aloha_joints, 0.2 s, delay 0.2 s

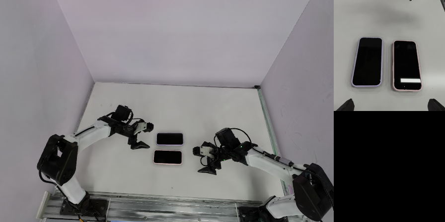R joints 37 86 48 -22 -35 -43, 210 -119 109, -3 71 -71, -100 -1 3, 94. L joints -24 101 65 -28 45 51, 307 135 126, 0 -77 -64, -100 -4 5, 89. Camera -117 17 992, 56 3 -83, 5 -100 0
[-0.414, 1.757, 1.133, -0.489, 0.791, 0.893, 0.94, 0.645, 1.501, 0.834, -0.387, -0.619, -0.755, 0.99]

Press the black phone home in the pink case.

[-0.412, 1.735, 1.168, -0.534, 0.807, 0.930, 0.95, 0.645, 1.501, 0.834, -0.387, -0.619, -0.755, 1.00]
